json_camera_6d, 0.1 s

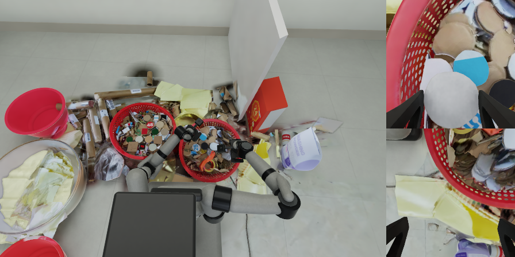R 237 151 1170, -2 47 88, 0 -88 47, 89. L 23 33 1364, 38 4 92, 73 61 -33, 52. Camera 1504, 2 -48 -88
{"right": {"position": [0.237, 0.151, 1.170], "rotation": [-1.000, -0.005, -0.019, -0.005, -0.883, 0.470], "gripper": 0.089}, "left": {"position": [0.023, 0.033, 1.364], "rotation": [0.572, -0.795, -0.202, 0.727, 0.605, -0.325], "gripper": 0.052}}

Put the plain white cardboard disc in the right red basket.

{"right": {"position": [0.238, 0.151, 1.170], "rotation": [-1.000, -0.004, -0.018, -0.005, -0.883, 0.470], "gripper": 0.089}, "left": {"position": [0.045, 0.032, 1.367], "rotation": [0.577, -0.788, -0.215, 0.718, 0.615, -0.327], "gripper": 0.039}}
